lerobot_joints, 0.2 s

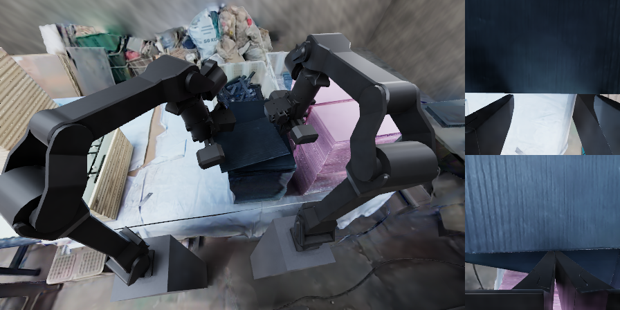R joints -1 89 82 -81 -8 -98, 274 -215 360, 3 13 -99, 99 12 5, 0. L joints -40 95 87 -73 5 41, 244 7 356, 6 -17 -98, -99 -15 -4, 59. Camera -80 -8 766, 58 -9 -81, -14 -99 0
{"right_j1.pos": -1.2, "right_j2.pos": 89.0, "right_j3.pos": 82.2, "right_j4.pos": -81.5, "right_j5.pos": -7.5, "right_j6.pos": -98.4, "right_grip.pos": 0, "left_j1.pos": -39.9, "left_j2.pos": 94.9, "left_j3.pos": 86.7, "left_j4.pos": -72.6, "left_j5.pos": 5.3, "left_j6.pos": 41.2, "left_grip.pos": 69}

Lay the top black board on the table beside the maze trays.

{"right_j1.pos": 1.9, "right_j2.pos": 88.6, "right_j3.pos": 81.7, "right_j4.pos": -81.4, "right_j5.pos": -9.0, "right_j6.pos": -94.1, "right_grip.pos": 0, "left_j1.pos": -37.8, "left_j2.pos": 94.2, "left_j3.pos": 86.4, "left_j4.pos": -72.4, "left_j5.pos": 6.5, "left_j6.pos": 45.1, "left_grip.pos": 70}
